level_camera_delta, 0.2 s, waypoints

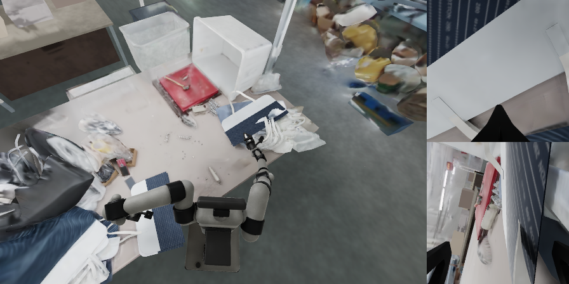R 283 1299 812, -37 13 92, 33 94 0, 86. L -435 1293 226, 0 100 1, -22 1 -98, 0. Camera 1405, 2 86 50, 100 -2 0

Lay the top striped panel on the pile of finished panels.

R499500494500500501501
